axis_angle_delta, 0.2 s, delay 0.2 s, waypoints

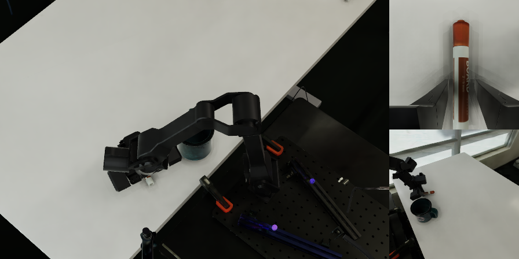R 285 149 15, 35 -19 -92, -38 -92 4, 30. Camera -233 573 1325, 32 -40 -86, -78 -63 0

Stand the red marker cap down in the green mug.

position: -0.1 0.1 -0.1; rotation: -0.20 -0.97 -0.11 2.0; gripper: 0.9
